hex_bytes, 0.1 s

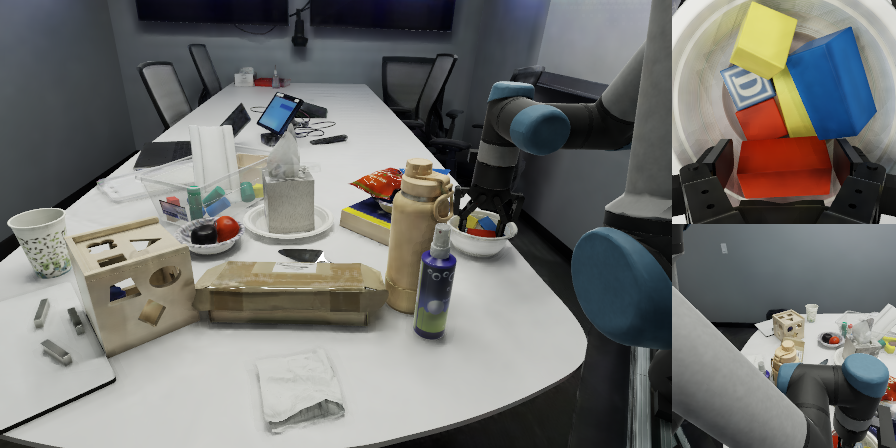R 322 380 783, -2 100 1, 98 2 -20, 64. Camera 437, 1 43 90, 100 -2 0

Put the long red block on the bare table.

8008008008077F87FCB79
